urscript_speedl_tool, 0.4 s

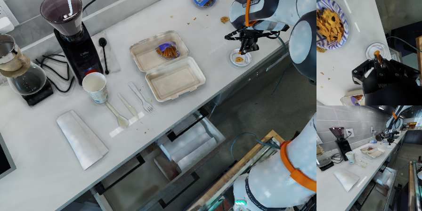R 373 780 658, 1 100 -1, 24 -2 -97, 9. Camera 836, 0 89 45, 100 0 0

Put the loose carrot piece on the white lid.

speedl(in_tool([-0.001, 0.001, -0.001, 0.00, 0.00, 0.00]), a=5)
rq_move(255)
